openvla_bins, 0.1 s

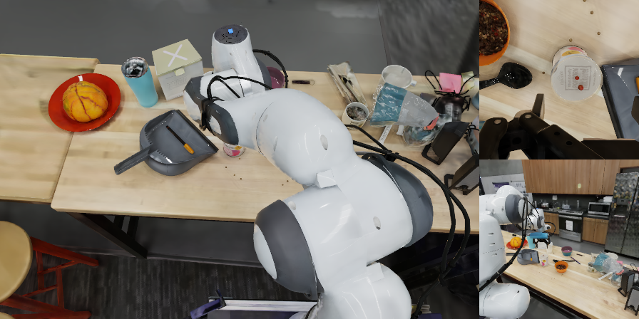R -18 -112 996, 0 43 90, -94 31 -14, 88. Camera 1027, -1 -45 -90

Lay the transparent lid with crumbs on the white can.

128 128 129 128 128 128 255
